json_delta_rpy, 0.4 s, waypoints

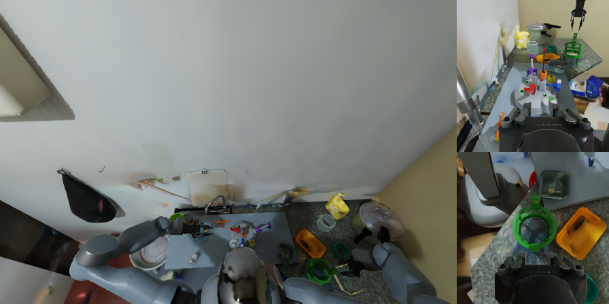R 131 -553 219, 4 22 -98, 97 -25 -1, 40. L 360 127 221, 5 -86 -50, -100 -5 -1, 34. Camera -41 38 1313, 70 -3 -72, -5 -100 -1

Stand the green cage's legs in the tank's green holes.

{"right": {"position": {"x": -7.3, "y": 1.8, "z": -8.4}, "rotation": {"roll": 2.0, "pitch": -1.0, "yaw": -1.8}, "grip": 0.38}, "left": {"position": {"x": 0.7, "y": 0.3, "z": 0.4}, "rotation": {"roll": 0.2, "pitch": 0.1, "yaw": -0.2}}}
